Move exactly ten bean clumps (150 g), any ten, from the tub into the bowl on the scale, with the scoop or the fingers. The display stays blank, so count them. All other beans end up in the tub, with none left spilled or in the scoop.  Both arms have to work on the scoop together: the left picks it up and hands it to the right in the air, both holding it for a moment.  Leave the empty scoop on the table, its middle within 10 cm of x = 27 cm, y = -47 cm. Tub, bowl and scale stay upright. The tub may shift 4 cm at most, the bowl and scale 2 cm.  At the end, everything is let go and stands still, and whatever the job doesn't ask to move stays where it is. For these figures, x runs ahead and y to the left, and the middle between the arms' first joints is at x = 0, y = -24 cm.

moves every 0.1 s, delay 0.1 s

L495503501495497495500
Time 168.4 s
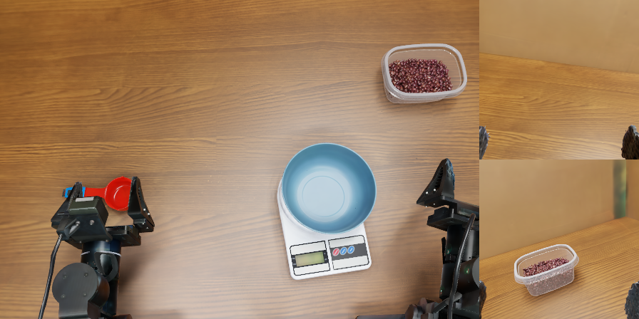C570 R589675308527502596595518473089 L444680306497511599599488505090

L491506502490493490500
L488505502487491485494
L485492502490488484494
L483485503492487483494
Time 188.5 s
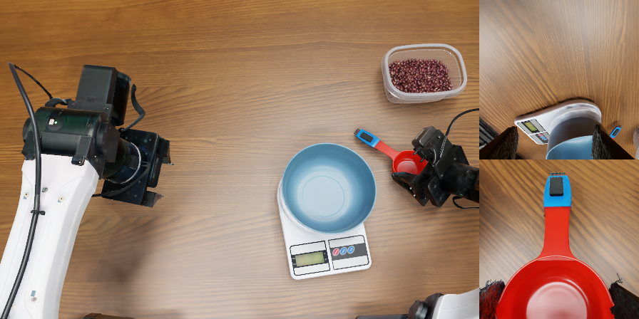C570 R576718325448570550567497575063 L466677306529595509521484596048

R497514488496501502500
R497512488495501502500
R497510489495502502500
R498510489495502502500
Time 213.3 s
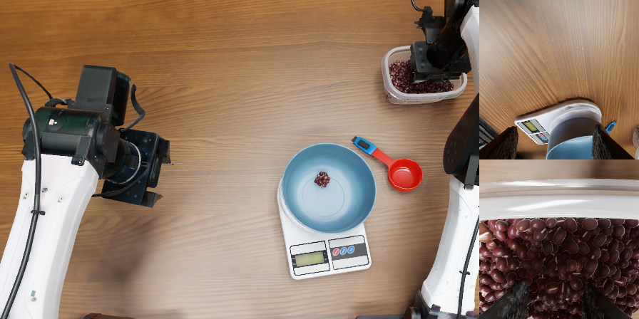C570 R590716370498600503600502504032 L466677306529595509521484596048

R499514492496499498500
R499512492496499498500
R499512492496499498500
R499510492496499498500
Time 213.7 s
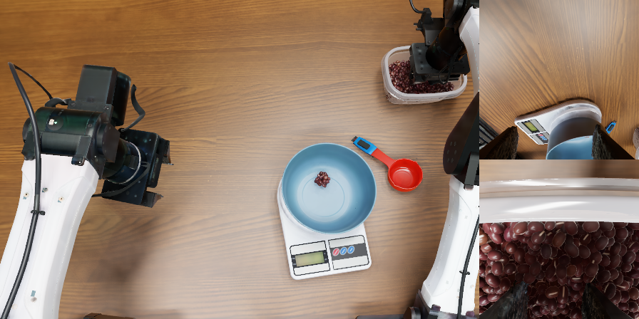C570 R590718370499600503600501504032 L466677306529595509521484596048

R499509493496500499500
R499509493496500499500
R499509493496500500500
R499509493496500500500
R499509493497500500500
R499508494497500500500
R499509493496500500500
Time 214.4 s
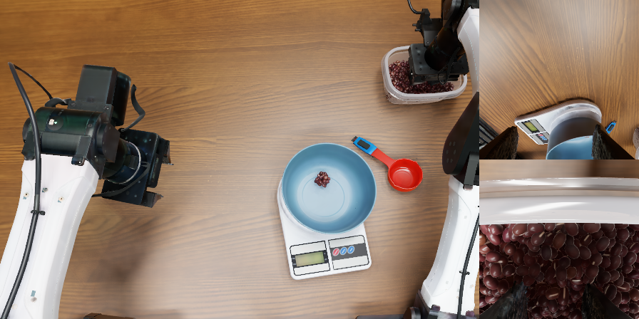C570 R590718370500600503600500505032 L466677306529595509521484596048

R499509493496500500500
R499508494497500500500
R499508494497500500500
R499509493496500500500
R499509493496500500494
R499509493496500500494
R498509494497500500491
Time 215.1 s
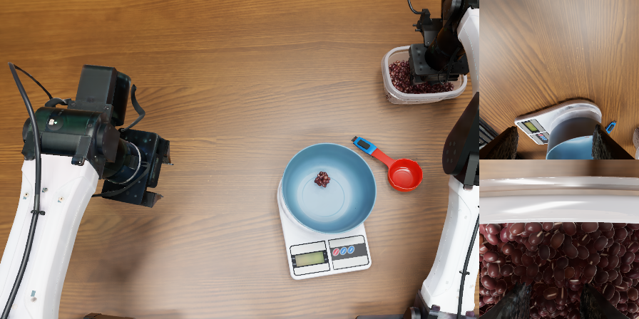C570 R590718370501600503600499505027 L466677306529595509521484596048

R498509494497500501493
R498509493497500501486
R499508495497500500489
R500506496497500500491
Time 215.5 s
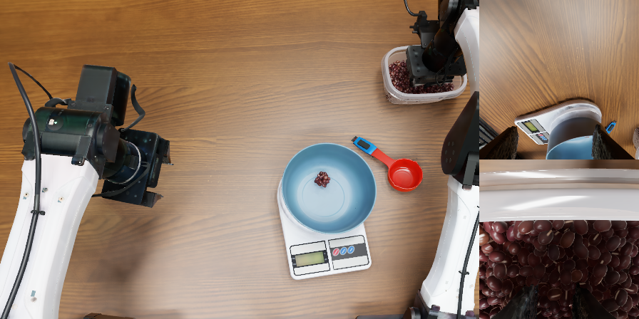C570 R589719369499600502600500505020 L466677306529595509521484596048

R501505497498500500491
R502490502502500499491
R503475507505500499490
R500461507509500499490
R498448507513500498490
